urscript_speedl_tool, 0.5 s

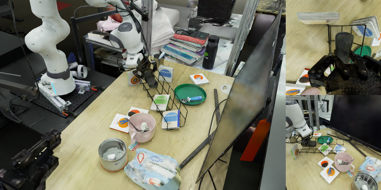R 38 732 1010, 35 93 11, 88 -37 30, 46. Camera 832, 0 65 76, 100 0 0

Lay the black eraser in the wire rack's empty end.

speedl(in_tool([-0.005, 0.001, 0.080, 0.00, 0.00, 0.00]), a=5)
rq_move(239)
